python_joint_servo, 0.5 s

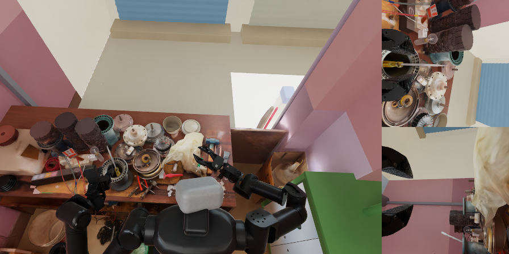R joints -53 -58 92 -108 125 31 -1, 455 -5 271, 50 86 8, -87 50 0, 50. L joints 39 32 83 -147 114 72 42, 307 478 327, 81 21 -55, 26 -97 0, 36. Camera -93 25 1377, 54 1 -84, 4 -100 2
right.servo_j([-0.932, -1.016, 1.597, -1.890, 2.185, 0.547, -0.009])
right.gripper.move(0.050)
left.servo_j([0.687, 0.564, 1.448, -2.564, 1.985, 1.256, 0.725])
left.gripper.move(0.036)

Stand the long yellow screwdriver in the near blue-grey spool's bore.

finish()
